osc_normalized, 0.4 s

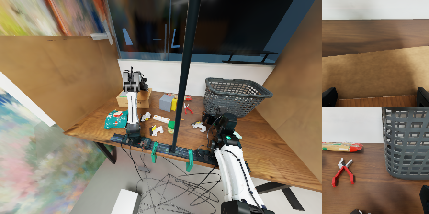R 238 -237 184, 99 6 -16, 6 -100 -2, 110. L 570 401 128, 68 3 -73, 0 -100 -4, 85. Camera -296 9 621, 76 17 -63, 22 -98 0

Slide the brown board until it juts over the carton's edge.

[0.000, 0.000, 0.000, 0.000, 0.000, 0.000, -1.00, 0.000, 0.001, 0.003, -0.004, -0.006, 0.004, -0.55]
